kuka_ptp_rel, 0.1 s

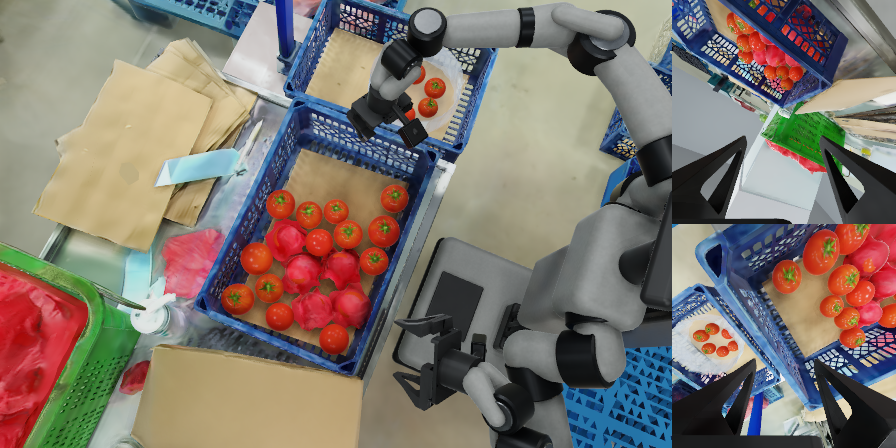R joints -86 43 -69 -76 3 -40 -79, 479 -130 434, 0 15 -99, 45 88 13, 71. L joints 47 68 126 -141 26 -38 -87, 279 266 552, 78 1 -63, -35 83 -43, 89. Camera 366 327 1448, 10 -23 -97, -92 -40 0

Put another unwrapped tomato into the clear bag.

R: PTP_REL {A1 0.60, A2 -4.30, A3 0.40, A4 0.79, A5 -3.47, A6 0.16, A7 0.38}
R: GRIP(71.1)
